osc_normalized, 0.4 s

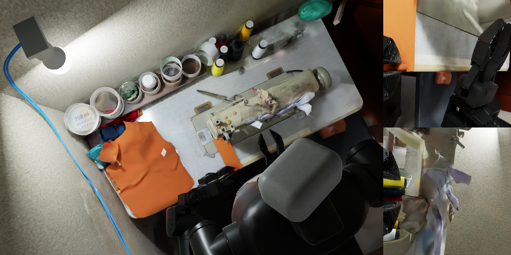R 188 -126 108, 91 5 41, 0 -99 11, 33. L 106 42 16, 1 -85 -53, -100 -1 0, 9. Camera 248 165 1269, 8 -4 -100, -44 -90 0

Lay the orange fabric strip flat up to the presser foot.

[0.000, 0.000, 0.000, 0.000, 0.000, 0.000, 0.29, 0.055, 0.003, 0.000, 0.003, -0.007, 0.008, 0.47]
